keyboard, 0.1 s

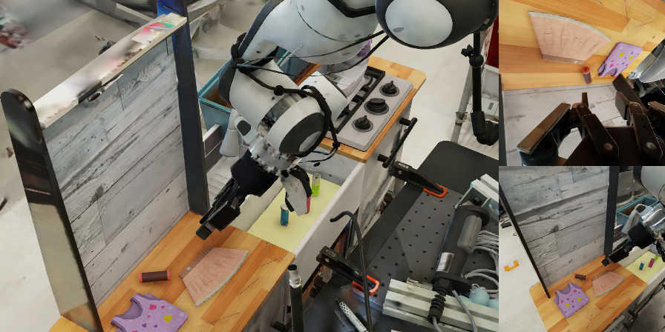R -78 928 846, -64 73 -25, -8 -38 -92, 45. Camera 1050, 0 68 74, 100 0 0

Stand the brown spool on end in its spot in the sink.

> a14 f9 s5 i5 q2 j3
